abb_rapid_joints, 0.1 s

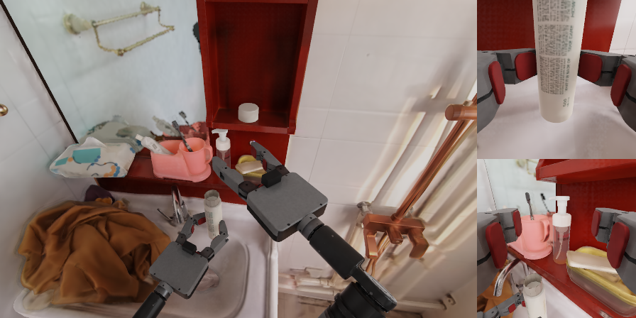R joints -97 102 -150 106 -60 -32 -138, 573 -1 139, 85 53 -1, 53 -85 -2, 106. L joints -97 -109 144 -14 -32 -63 22, 587 76 -167, 89 -46 0, -46 -89 -4, 26. Torso joints 181. Base. Camera 75 -1 529, 78 -1 -63, -1 -100 0
T_ROB_R: MoveAbsJ [-96.7,102.5,-150.3,106.0,-59.6,-32.4,-138.2], vmax, fine, tool0;
T_ROB_R: g_MoveTo 106.0;
T_ROB_L: MoveAbsJ [-97.0,-108.8,143.6,-14.5,-31.7,-62.6,21.9], vmax, fine, tool0;
T_ROB_L: g_MoveTo 26.5;
Set_torso [180.9];
Set_base [0.0,0.0,0.0];

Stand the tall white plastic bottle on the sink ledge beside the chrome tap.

T_ROB_R: MoveAbsJ [-96.0,104.6,-148.8,104.5,-57.7,-31.1,-140.6], vmax, fine, tool0;
T_ROB_R: g_MoveTo 105.6;
T_ROB_L: MoveAbsJ [-98.3,-108.7,143.5,-14.6,-32.3,-61.6,21.7], vmax, fine, tool0;
T_ROB_L: g_MoveTo 2.1;
Set_torso [177.8];
Set_base [0.1,0.0,0.0];
